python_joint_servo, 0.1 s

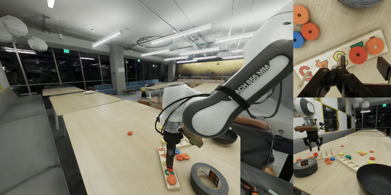R joints -1 -1 23 -142 1 142 -4, 434 175 75, -2 0 -100, -42 91 1, 54. Camera 273 485 460, 68 -69 -25, -71 -70 -1
arm.servo_j([-0.020, -0.024, 0.399, -2.487, 0.017, 2.472, -0.067])
arm.gripper.move(0.054)

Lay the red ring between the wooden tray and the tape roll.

arm.servo_j([-0.015, -0.017, 0.394, -2.490, 0.001, 2.493, -0.050])
